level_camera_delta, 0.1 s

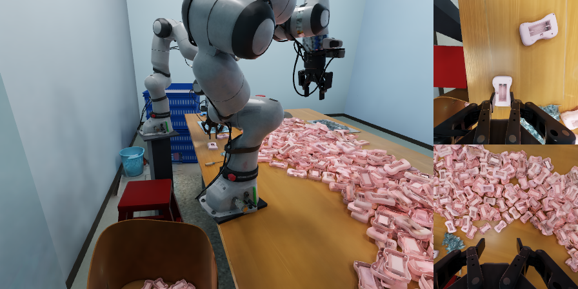R 383 168 956, 16 98 9, 48 0 -88, 70. L -21 464 1321, -1 100 1, 98 1 19, 34. Camera 527, 0 36 93, 100 0 0

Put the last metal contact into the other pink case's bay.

R500500500500500500501 L499434490499502499516
